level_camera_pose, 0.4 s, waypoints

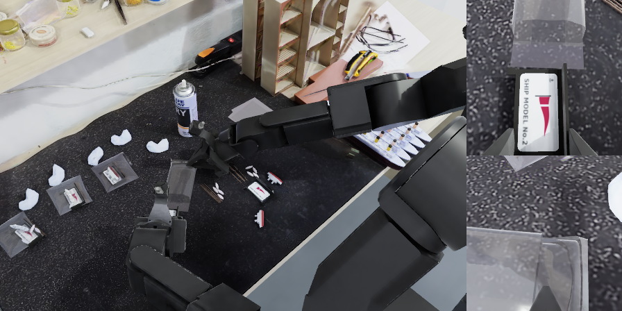R -103 900 756, -81 59 -1, 0 1 100, 0. L -143 887 572, 4 72 69, 100 1 -6, 33. Camera 920, 0 75 66, 100 0 0
R474725439419559499500501600000 L464722393504572569600501494033

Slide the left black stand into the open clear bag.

R475726439421561500501501600000 L465724397505571570600500493027
